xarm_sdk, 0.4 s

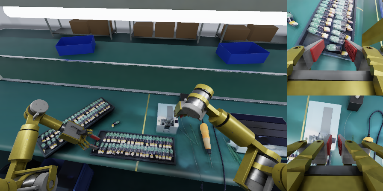R 560 -202 152, 42 1 -91, 1 -100 -1, 15. L 455 280 38, -2 -66 -75, -99 -8 10, 53. Base. Camera 60 1 781, 73 0 -68, -1 -100 -1
right.set_servo_cartesian([560.3, -202.5, 151.8, -179.7, -24.9, 0.5])
right.set_gripper_position(156)
left.set_servo_cartesian([455.0, 279.7, 38.4, 172.0, -41.0, -79.9])
left.set_gripper_position(541)
base.move(0.0, 0.0, 0.0)

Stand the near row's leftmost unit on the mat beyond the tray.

right.set_servo_cartesian([560.3, -202.5, 151.7, -179.7, -24.9, 0.5])
right.set_gripper_position(174)
left.set_servo_cartesian([457.5, 279.4, 37.2, 172.7, -41.1, -80.2])
left.set_gripper_position(567)
